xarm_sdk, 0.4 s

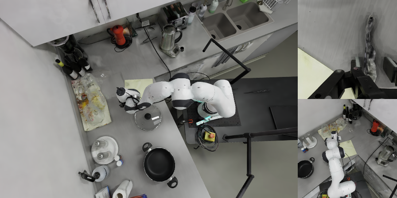R 696 -94 12, 0 1 -100, 79 62 0, 40. Camera 506 283 1322, -1 -31 -95, -100 4 0
arm.set_servo_cartesian([696.0, -94.3, 12.0, 179.8, -0.3, 128.2])
arm.set_gripper_position(389)

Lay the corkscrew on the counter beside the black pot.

arm.set_servo_cartesian([696.1, -96.2, 10.9, 180.1, -0.2, 128.2])
arm.set_gripper_position(0)
